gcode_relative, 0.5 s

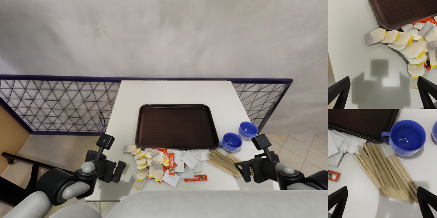R 345 -252 136, 63 23 -75, 34 -94 -1, 89. L 346 246 137, 62 -23 -75, -35 -94 0, 89. Base. Camera 65 60 703, 70 0 -72, 0 -100 0

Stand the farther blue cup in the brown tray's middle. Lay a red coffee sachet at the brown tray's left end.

T1 G91 G1 X0.0 Y0.0 Z0.0 A0.0 B0.0 C0.0 S89.3
M100 (base) 24.7 -0.6 0.0
